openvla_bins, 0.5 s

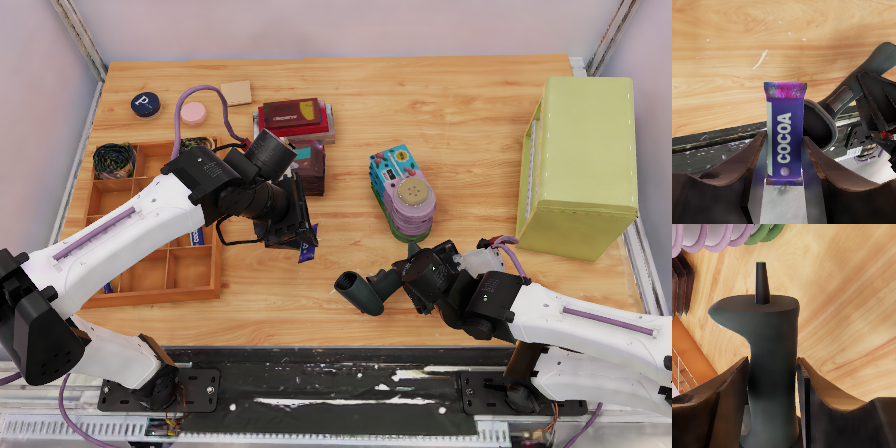R 120 85 924, -12 -27 95, 46 84 30, 35. L -50 24 849, 40 18 90, 90 -27 -34, 25. Camera 936, -3 -48 -88

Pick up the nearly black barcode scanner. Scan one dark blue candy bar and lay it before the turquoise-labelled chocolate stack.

128 128 128 128 128 128 0 120 118 164 142 108 138 40
